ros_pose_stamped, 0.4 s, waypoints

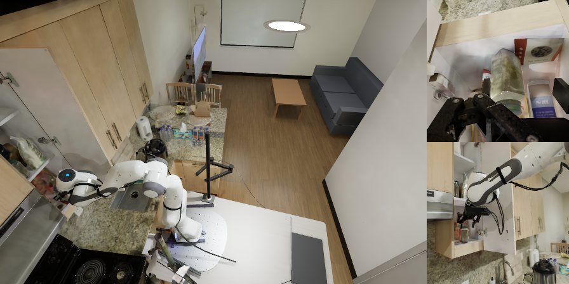R 656 121 764, 58 -7 -81, 13 99 1, 73. Camera -386 570 1858, 17 -70 -69, -97 -23 0
pose: {position: {x: 0.6559, y: 0.1213, z: 0.7641}, orientation: {x: 0.062, y: 0.949, z: -0.016, w: 0.308}}
gripper: {position: 0.0729}

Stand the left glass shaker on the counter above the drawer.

pose: {position: {x: 0.6572, y: 0.1084, z: 0.7543}, orientation: {x: 0.067, y: 0.948, z: -0.020, w: 0.311}}
gripper: {position: 0.0733}
